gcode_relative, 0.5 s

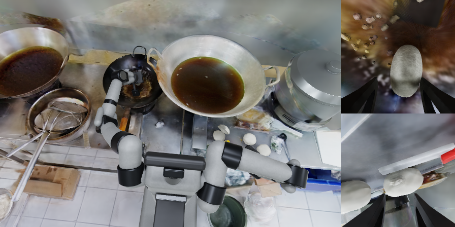R 292 -449 56, 73 -20 -66, 49 82 29, 34. L 645 271 197, 60 -8 -80, -12 97 -20, 52. Camera -177 2 1185, 51 3 -86, 9 -100 1

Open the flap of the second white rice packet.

T1 G91 G1 X0.0 Y0.0 Z0.0 A0.0 B0.0 C0.0 S34.3
T2 G91 G1 X-9.9 Y0.1 Z42.8 A0.1 B0.2 C-0.1 S52.3
